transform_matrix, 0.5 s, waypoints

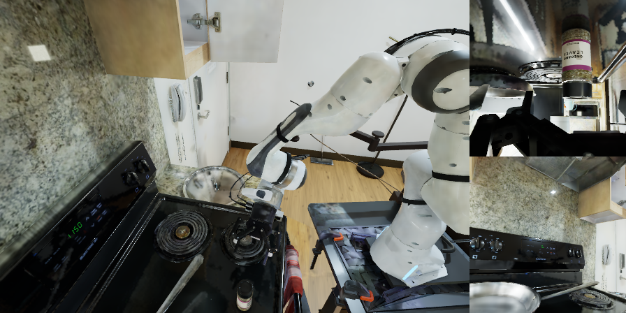R 503 31 109, 38 76 -52, -90 43 -3, 88. Camera 568 393 757, -5 -80 -59, -100 6 0
matrix: -0.206 -0.903 0.378 0.503 -0.482 0.430 0.764 0.031 -0.852 -0.025 -0.523 0.109; gripper: 0.088

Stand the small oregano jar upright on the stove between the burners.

matrix: -0.212 -0.906 0.365 0.486 -0.457 0.423 0.782 0.029 -0.864 -0.001 -0.504 0.141
